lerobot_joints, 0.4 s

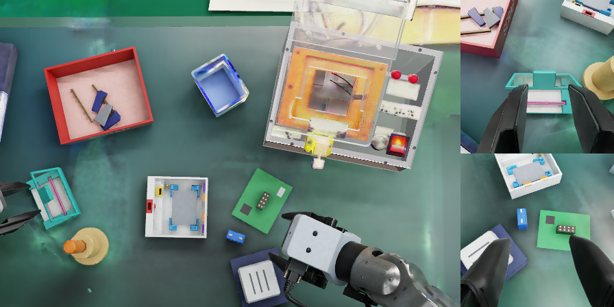R joints 4 -72 13 -46 39 34 25, 174 -93 92, 29 68 -67, 92 -40 -1, 49. L joints -39 91 -79 20 -64 -31 -51, 225 245 83, 30 -68 -67, -91 -42 2, 33. Camera 169 -15 859, 15 -2 -99, -1 -100 1
{"right_j1.pos": 3.8, "right_j2.pos": -72.0, "right_j3.pos": 12.6, "right_j4.pos": -46.4, "right_j5.pos": 38.9, "right_j6.pos": 33.6, "right_j7.pos": 24.6, "right_grip.pos": 59, "left_j1.pos": -39.2, "left_j2.pos": 91.5, "left_j3.pos": -79.2, "left_j4.pos": 19.7, "left_j5.pos": -64.4, "left_j6.pos": -31.0, "left_j7.pos": -51.2, "left_grip.pos": 40}

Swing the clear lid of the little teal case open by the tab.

{"right_j1.pos": 3.8, "right_j2.pos": -72.0, "right_j3.pos": 12.6, "right_j4.pos": -46.4, "right_j5.pos": 38.9, "right_j6.pos": 33.6, "right_j7.pos": 24.6, "right_grip.pos": 59, "left_j1.pos": -39.3, "left_j2.pos": 85.0, "left_j3.pos": -79.6, "left_j4.pos": 23.6, "left_j5.pos": -63.2, "left_j6.pos": -32.3, "left_j7.pos": -48.5, "left_grip.pos": 41}
